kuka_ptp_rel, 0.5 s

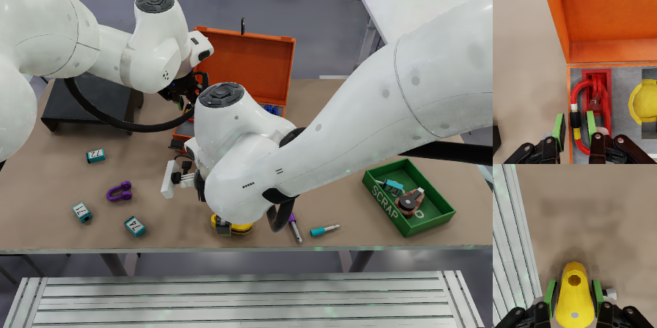R joints 54 10 1 -129 -1 140 -26, 308 33 27, 0 0 -100, 100 -7 0, 41. L joints -44 20 21 -113 -2 149 -14, 631 138 78, 31 -5 -95, -16 -99 0, 25. Camera -135 12 713, 66 -3 -75, -2 -100 2

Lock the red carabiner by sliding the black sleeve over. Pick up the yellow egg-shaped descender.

R: GRIP(1.0)
L: PTP_REL {A1 0.07, A2 -0.21, A3 -0.19, A4 -0.14, A5 0.17, A6 -0.05, A7 0.70}
L: GRIP(0.4)
